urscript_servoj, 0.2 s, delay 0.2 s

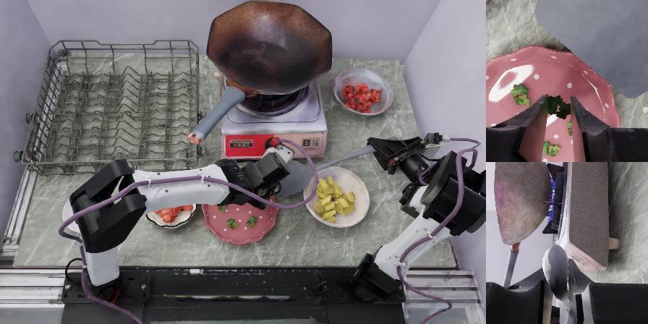R joints -37 106 27 73 -66 75, 347 -355 124, 87 49 -3, 5 -16 -99, 13. L joints -63 104 71 -25 -17 -23, 223 -55 66, 49 -32 -81, -57 -82 -2, 24. Camera -179 23 956, 48 -4 -87, -1 -100 4
servoj([-0.6497, 1.8543, 0.4679, 1.2701, -1.1588, 1.3074]) # right
rq_move(219) # right
servoj([-1.0985, 1.8197, 1.2349, -0.4389, -0.2939, -0.4093]) # left
rq_move(187) # left

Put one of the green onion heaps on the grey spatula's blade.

servoj([-0.6497, 1.8543, 0.4679, 1.2701, -1.1588, 1.3056]) # right
rq_move(255) # right
servoj([-1.0905, 1.9748, 1.6884, -0.6986, -0.2914, -0.3997]) # left
rq_move(242) # left
